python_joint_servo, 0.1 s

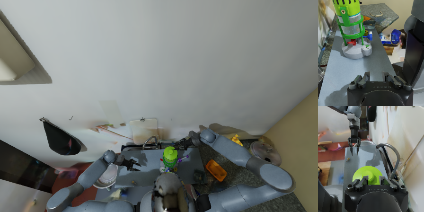R joints 104 41 -134 115 90 -11 -46, 393 -105 387, 12 67 -74, 98 -17 1, 29. L joints -23 -9 74 -105 -41 -7 64, 321 193 171, -12 -73 -67, -98 20 -4, 33. Camera -41 38 1313, 70 -3 -72, -5 -100 -1
right.servo_j([1.813, 0.721, -2.346, 2.010, 1.570, -0.189, -0.799])
right.gripper.move(0.029)
left.servo_j([-0.403, -0.150, 1.283, -1.840, -0.720, -0.123, 1.120])
left.gripper.move(0.033)

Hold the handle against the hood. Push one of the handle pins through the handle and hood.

right.servo_j([1.783, 0.640, -2.368, 1.977, 1.553, -0.103, -0.822])
right.gripper.move(0.028)
left.servo_j([-0.408, -0.147, 1.290, -1.821, -0.631, -0.159, 1.177])
left.gripper.move(0.034)
